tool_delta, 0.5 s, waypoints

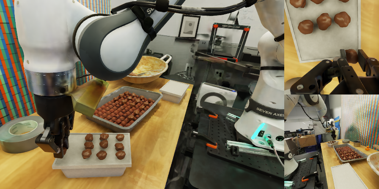R -174 319 307, -2 100 -1, -1 -1 -100, 23. Camera 414, 4 43 90, 100 -9 0

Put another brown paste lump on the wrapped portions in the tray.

R510498487501504500499
